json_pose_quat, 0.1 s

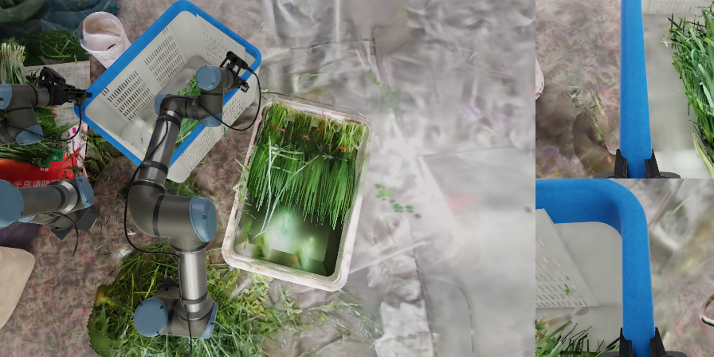R 864 21 359, 54 4 -84, 0 -100 -5, 14. L 442 464 367, 61 -5 -79, -1 -100 6, 13. Camera 398 -472 1537, 17 14 -98, 61 -79 0
{"right": {"position": [0.864, 0.021, 0.359], "rotation": [0.024, -0.959, 0.007, -0.281], "gripper": 0.014}, "left": {"position": [0.442, 0.464, 0.367], "rotation": [0.027, 0.946, 0.006, 0.323], "gripper": 0.013}}

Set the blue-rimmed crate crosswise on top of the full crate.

{"right": {"position": [0.853, 0.015, 0.416], "rotation": [0.024, -0.958, 0.015, -0.285], "gripper": 0.000}, "left": {"position": [0.436, 0.464, 0.423], "rotation": [0.029, 0.946, -0.001, 0.323], "gripper": 0.000}}
